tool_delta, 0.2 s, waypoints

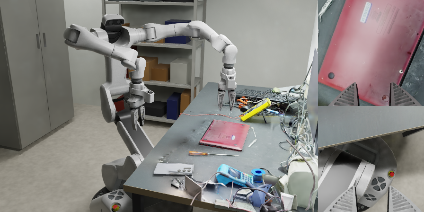R -111 714 1653, 0 100 0, -53 0 -85, 52. L 385 679 1828, 0 100 0, -100 0 -2, 53. Base. Camera 810, 0 34 94, 100 0 0

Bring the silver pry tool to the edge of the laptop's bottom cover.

R499500500501500500501 L500501500499500499499 B509503492
